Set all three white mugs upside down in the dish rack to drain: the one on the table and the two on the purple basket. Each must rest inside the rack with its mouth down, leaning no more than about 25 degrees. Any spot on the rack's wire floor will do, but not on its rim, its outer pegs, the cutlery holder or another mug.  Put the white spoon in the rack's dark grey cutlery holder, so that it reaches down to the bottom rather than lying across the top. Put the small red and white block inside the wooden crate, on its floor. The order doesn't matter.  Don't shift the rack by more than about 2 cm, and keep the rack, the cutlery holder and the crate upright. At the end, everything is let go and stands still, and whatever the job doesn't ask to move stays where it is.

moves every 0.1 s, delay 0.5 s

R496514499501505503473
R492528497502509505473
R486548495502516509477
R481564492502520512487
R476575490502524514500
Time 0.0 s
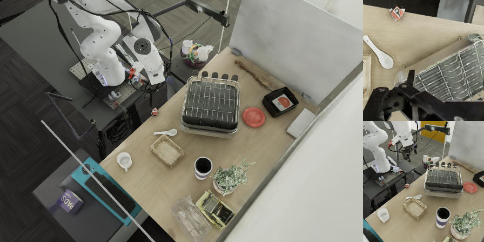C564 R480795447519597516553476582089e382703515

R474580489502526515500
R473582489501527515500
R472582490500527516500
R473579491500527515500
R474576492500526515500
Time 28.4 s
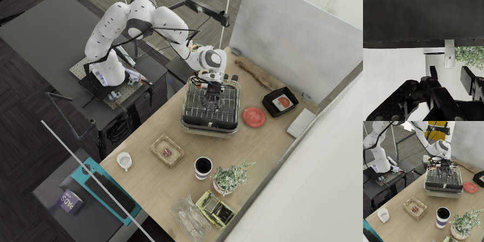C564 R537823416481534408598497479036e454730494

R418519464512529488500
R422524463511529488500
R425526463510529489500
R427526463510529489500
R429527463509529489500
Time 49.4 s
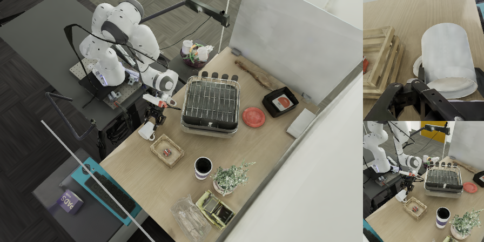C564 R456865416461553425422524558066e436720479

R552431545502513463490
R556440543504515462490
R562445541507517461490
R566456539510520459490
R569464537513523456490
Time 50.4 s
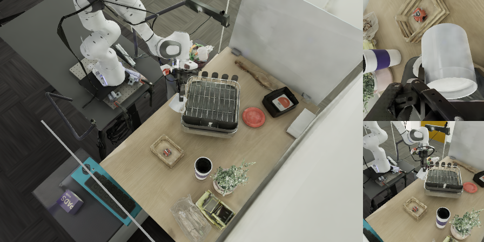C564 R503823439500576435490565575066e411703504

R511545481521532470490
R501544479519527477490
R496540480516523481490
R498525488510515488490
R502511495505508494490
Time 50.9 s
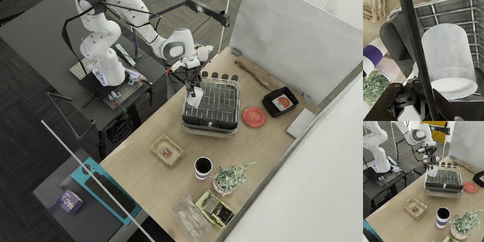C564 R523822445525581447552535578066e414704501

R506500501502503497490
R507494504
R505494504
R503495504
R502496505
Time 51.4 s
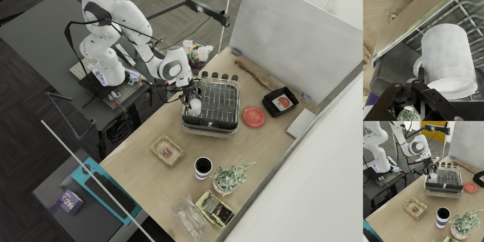C564 R521838437532583455580502560066e423709490

R501496504
R500497503
R499497501
R498497500
R498497500
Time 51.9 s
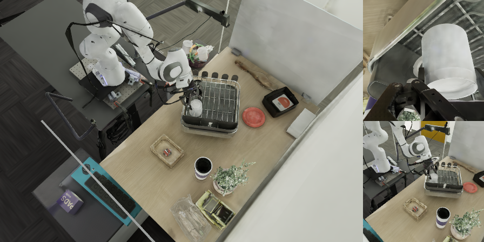C564 R523838436533583455581500559066e424709489

R498498500
R497499500
R497500500
R497501500
R497501500
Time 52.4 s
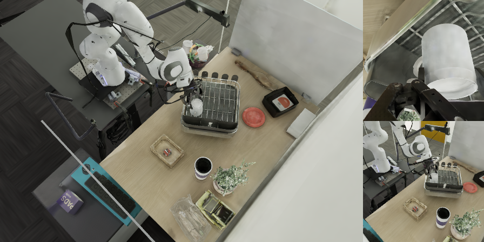C564 R523838437533583456580500560066e424709489

R497501500
R498500499
hold
hold
hold
hold
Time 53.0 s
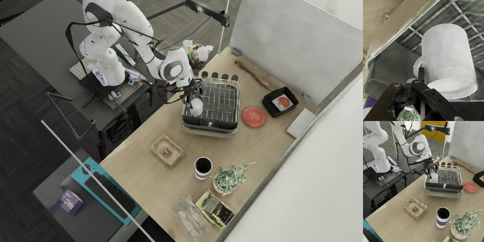C564 R523838437533583455580500560066e423709490

hold
R499508501
R499516503499498501490
R499524503
R500530503
R503529502
R505527500501498501490
R508519498
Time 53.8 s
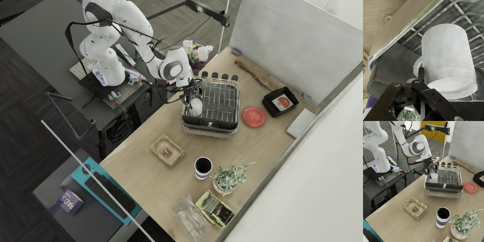C564 R522838437533583455581500559066e423709490

R509513496
R509509496
R509507496
R508507496
R508507496
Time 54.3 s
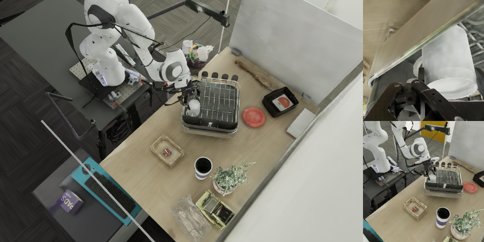C564 R520845440532583455580502560066e426710488

R506507497
R505506498
R503504499
R501502501
R499502502
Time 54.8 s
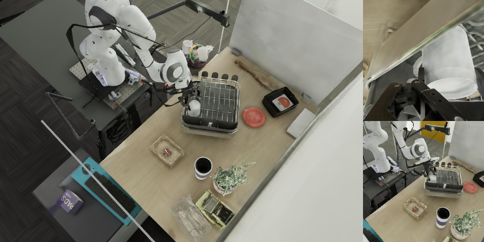C564 R521846439532583455580502560066e427711487

R498502503
R498502503
R498502503
R498502503
R498502503
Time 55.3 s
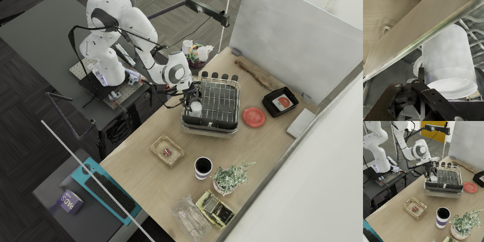C564 R523847438532583454579502561066e429713486

R498502503
R498502503
R498502503
R498502503500500500520
R498502502500500500520
R498502502500500500520
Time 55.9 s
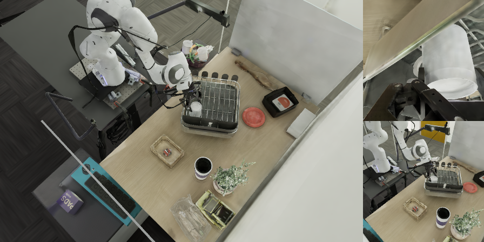C564 R523847438533583455579502561066e429713486

R500499499500501500513
R502494496
R503492496
R503492496
R502492496
R501494497
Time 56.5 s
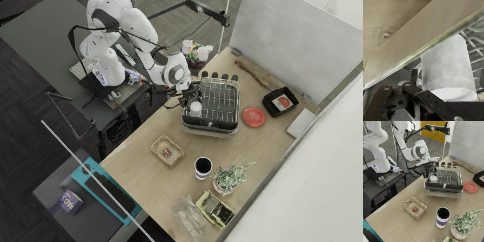C564 R522849440532584456579501561084e429713485

R499495498
R498497498
R498499499
R496493501
R494487503
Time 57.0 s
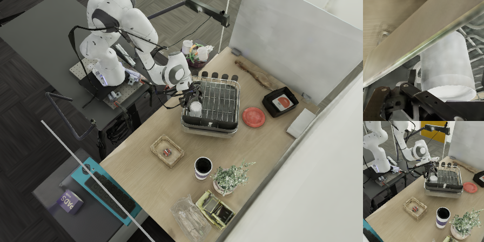C564 R523848439533584456579501561086e429713485

R491476507
R489467512499498501500
R489457524499496500500
R488451535499493500500
R489446552499489498500
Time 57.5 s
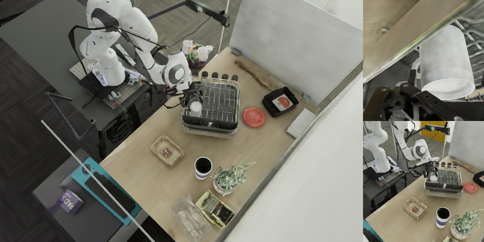C564 R523847439533583456580500560086e428712486

R490443564499486497500
R491443574499483497500
R492444579498481496500
R493445581497479496460
R494446581497478496460
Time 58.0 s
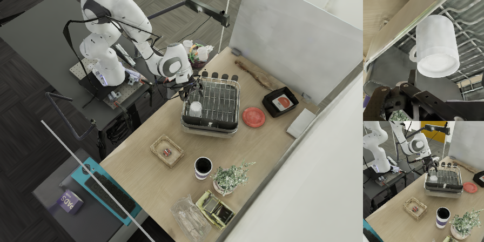C564 R522834444534583457579500562086e419707494

R494447580497476497460
R495447578497475497461
R493448575498474499471
R492449574498473500480
R491450575498471501489
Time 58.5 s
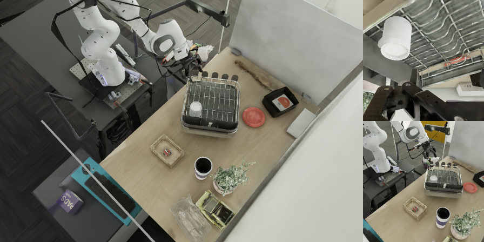C564 R524814472546581465564497577078e401702509

R490451576498470502500
R490451576498468503500
R491450577498467504500
R494451577497466505500
R496452578496466506500
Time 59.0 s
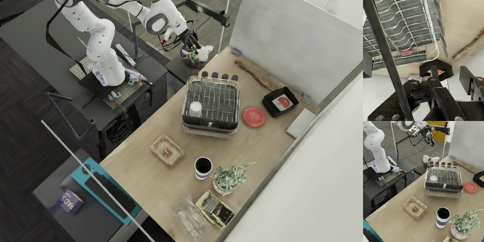C564 R525794503558579481536496593035e381703511

R499456580494465507500
R501459582492465508500
R505467585489464508500
R511476588486464509500
R515493589482463510500
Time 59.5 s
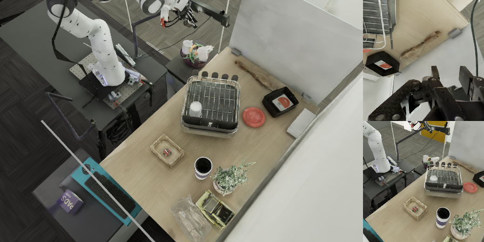C564 R522776533559581504497497600034e373705500

R519507590478463510500
R520529585474462510500
R519544581471462510500
R515562571469463510500
R511573561468464509500
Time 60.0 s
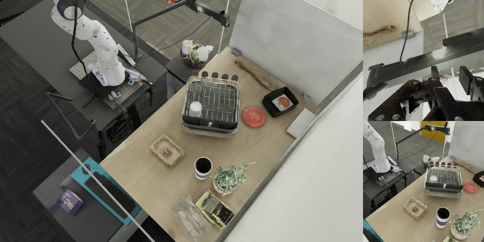C564 R518762564545587520453504588034e382704497

R508582546467466508500
R505586536468467507500
R503588527469469507500
R501589521471470507500
R499590516472472507500
